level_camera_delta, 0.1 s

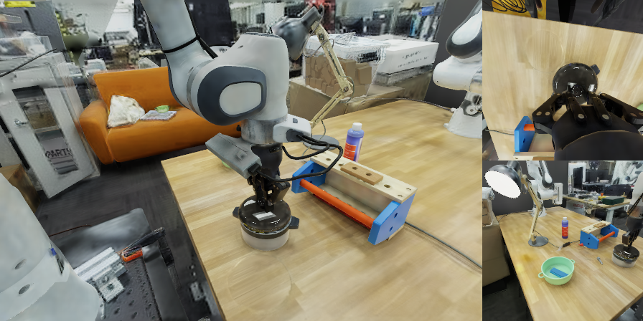R 36 360 434, 1 100 1, -54 0 84, 31. Camera 457, -3 49 87, 100 5 0

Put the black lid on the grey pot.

R501501500500500500469
